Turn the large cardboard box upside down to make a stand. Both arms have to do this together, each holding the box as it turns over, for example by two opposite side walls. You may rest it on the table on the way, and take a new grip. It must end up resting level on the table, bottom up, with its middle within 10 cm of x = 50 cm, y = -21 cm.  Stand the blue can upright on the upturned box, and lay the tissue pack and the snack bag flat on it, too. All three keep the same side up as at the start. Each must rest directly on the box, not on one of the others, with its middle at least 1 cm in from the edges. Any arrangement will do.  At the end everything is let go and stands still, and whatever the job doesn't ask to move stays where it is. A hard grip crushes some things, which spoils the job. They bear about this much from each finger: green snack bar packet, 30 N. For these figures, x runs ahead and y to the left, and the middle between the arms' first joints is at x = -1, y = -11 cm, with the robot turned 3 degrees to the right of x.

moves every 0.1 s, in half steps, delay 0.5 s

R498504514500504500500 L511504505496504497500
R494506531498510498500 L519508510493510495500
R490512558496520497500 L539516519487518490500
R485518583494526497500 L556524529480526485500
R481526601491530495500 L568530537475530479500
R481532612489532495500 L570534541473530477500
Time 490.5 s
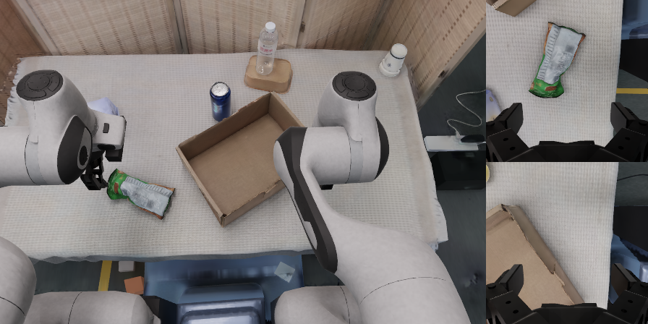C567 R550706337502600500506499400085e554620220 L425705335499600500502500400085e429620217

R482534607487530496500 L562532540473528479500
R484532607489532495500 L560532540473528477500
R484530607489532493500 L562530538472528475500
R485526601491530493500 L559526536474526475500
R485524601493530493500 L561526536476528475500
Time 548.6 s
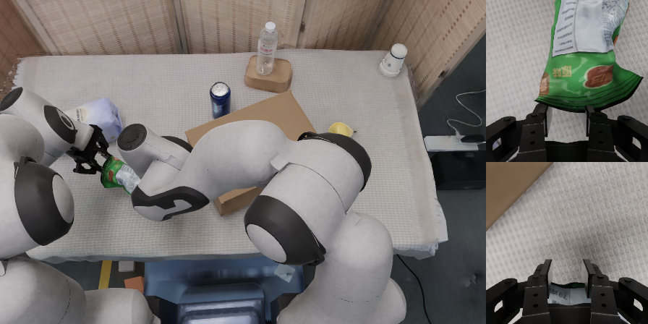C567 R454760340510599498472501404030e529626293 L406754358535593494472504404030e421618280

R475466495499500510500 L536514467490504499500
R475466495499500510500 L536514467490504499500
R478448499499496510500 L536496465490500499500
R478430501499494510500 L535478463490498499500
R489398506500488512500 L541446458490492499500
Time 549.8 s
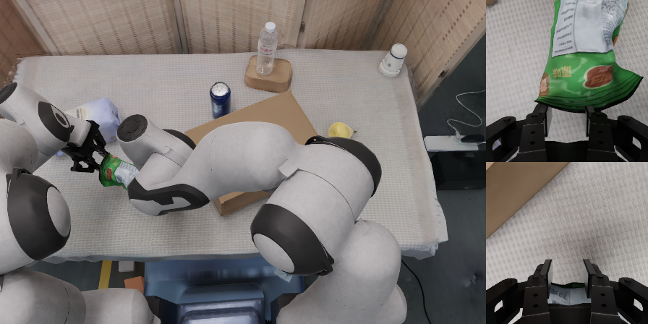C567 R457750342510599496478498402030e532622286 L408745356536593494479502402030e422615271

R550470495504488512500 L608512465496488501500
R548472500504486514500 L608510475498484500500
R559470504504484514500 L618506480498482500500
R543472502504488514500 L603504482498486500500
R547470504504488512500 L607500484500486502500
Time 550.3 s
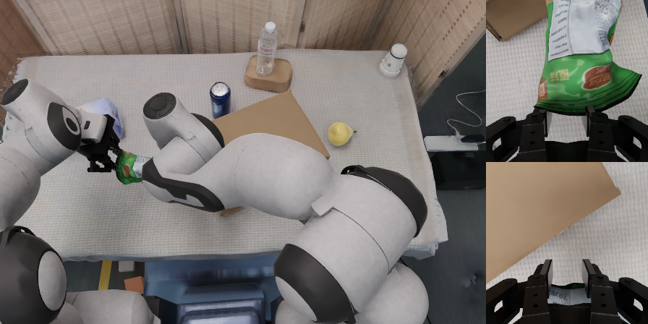C567 R475739345511599497491498400030e539616274 L424735351537593496489500401030e425613255

R549470504504486512500 L607498486500484502500
R557470504504484512500 L615498487500482502500
R540474499504488512500 L599500487500486502500
R542474500504488512500 L602498490502486502500
R545476504504486512500 L604498492502484502500
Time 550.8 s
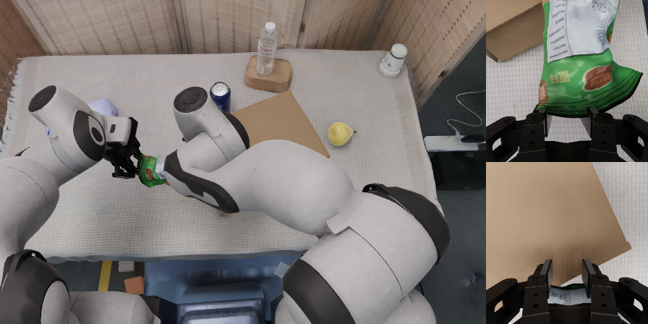C567 R490737349511599497500497400030e542614267 L440734349537593498498498400030e428612250

R554476509504484512500 L614496495502482502500
R539478503504488512500 L598498495502486502500
R541480505504488512500 L601498499502486502500
R542482509503486510500 L601500503502484502500
R550482513503482510500 L610500507502482502500
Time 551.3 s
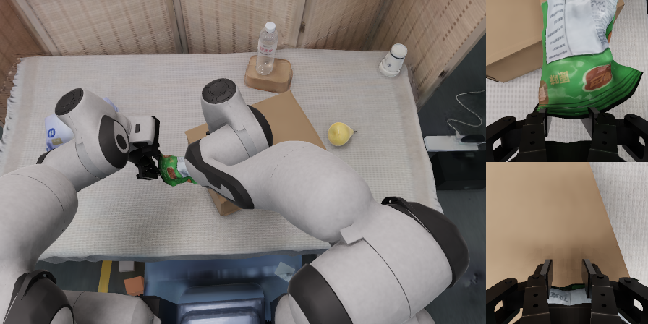C567 R503735353511599498508497400030e545613263 L452733349537593500505498400030e429612248

R537484505503486510500 L596500507502486500500
R531504504503488508500 L588522510502488500500
R518522500503488508500 L576540512500490500500
R514534498501488506500 L569554515500490500500
R507538495501490504500 L562558514500492502500
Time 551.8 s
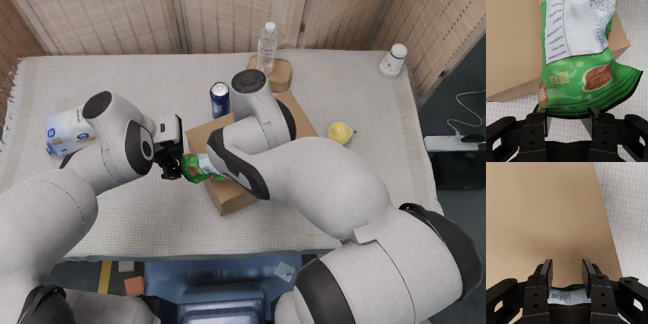C567 R516734359509600499516497401030e547613262 L467732349536593503515498401030e431612247

R499540492499492504500 L554560513
R490538489499494504500 L546554512
R486532486501494504500 L540546513
R484526484 L538540513
R483522482 L538534513
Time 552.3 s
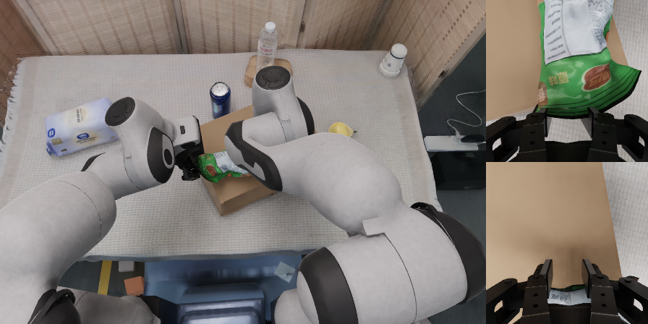C567 R525736363507600501522499402030e548613264 L477734349537593507522499402030e432612249

R485516480 L538530513
R485516480 L538528513
R485516480 L538528513
R483516480 L536528513
R483512480 L536522513
